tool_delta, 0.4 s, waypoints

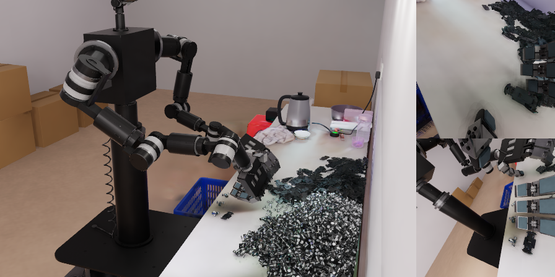R 113 705 1596, -71 3 70, 0 -100 4, 77, tips -110 -54 138, -132 -139 137, -108 -161 136, -83 -180 129. L 216 875 1916, 19 86 47, 97 -10 -23, 85, tips -112 53 139, -143 154 135, -110 165 136, -87 186 128. Camera 907, 0 34 94, 100 0 0

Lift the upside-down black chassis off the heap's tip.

R500500500500500500499t500499500m500500500r499499500 L503506491503497502499t500501500i504496501m499501500r500500500
